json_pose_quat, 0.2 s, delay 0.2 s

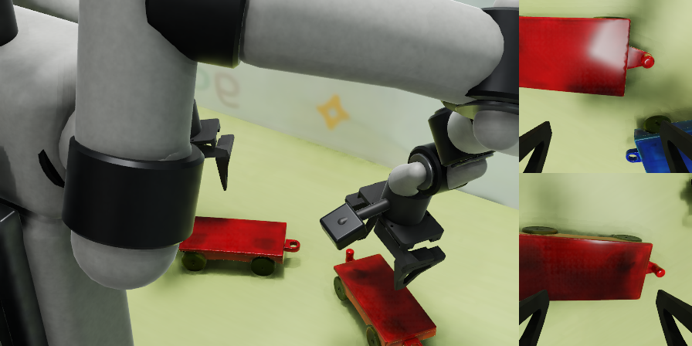R 368 -209 100, 0 19 -98, 51 85 16, 89. L 373 97 98, 0 -17 -98, -45 88 -15, 89. Camera -364 -460 792, 69 42 -59, 52 -86 0
{"right": {"position": [0.368, -0.209, 0.100], "rotation": [0.023, -0.263, -0.960, -0.092], "gripper": 0.089}, "left": {"position": [0.373, 0.097, 0.098], "rotation": [0.021, 0.230, -0.969, 0.085], "gripper": 0.089}}

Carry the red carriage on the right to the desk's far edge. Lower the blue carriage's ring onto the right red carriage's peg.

{"right": {"position": [0.353, -0.215, 0.095], "rotation": [0.008, -0.611, -0.778, -0.146], "gripper": 0.090}, "left": {"position": [0.369, 0.145, 0.093], "rotation": [-0.002, 0.596, -0.792, 0.131], "gripper": 0.090}}
